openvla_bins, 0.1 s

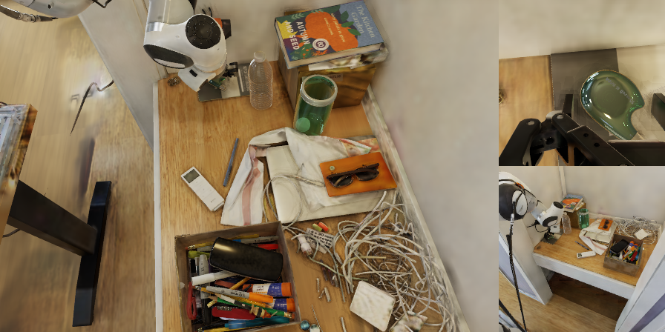R -106 -272 983, -4 -1 100, 100 -7 4, 78. Camera 769, 0 -46 -89

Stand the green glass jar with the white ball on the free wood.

128 127 123 128 128 128 224
